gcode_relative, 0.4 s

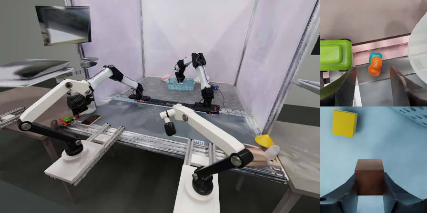R 425 3 50, 39 28 -88, 59 -81 0, 28. L -455 578 49, 17 85 -50, 98 -20 -1, 40. Camera -1119 -234 550, 85 25 -46, 29 -96 0

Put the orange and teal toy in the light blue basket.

T1 G91 G1 X0.3 Y0.6 Z-11.9 A-0.3 B0.3 C0.0 S0.0
T2 G91 G1 X0.7 Y6.6 Z-7.6 A-0.4 B0.4 C-1.1 S40.4
